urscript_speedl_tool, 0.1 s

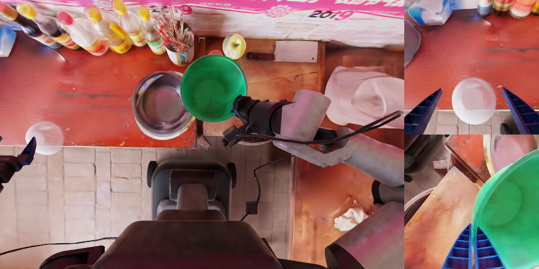R 142 665 32, -28 95 12, -63 -27 73, 3. L -576 696 -65, 1 71 71, 100 -1 -1, 101. Camera 827, 5 100 -6, 100 -5 0

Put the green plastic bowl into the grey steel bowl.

speedl(in_tool([0.210, 0.176, 0.019, -0.04, 0.14, -0.21]), a=5) # right
rq_move(255) # right
speedl(in_tool([0.000, 0.000, 0.000, 0.00, 0.00, 0.00]), a=5) # left
rq_move(0) # left
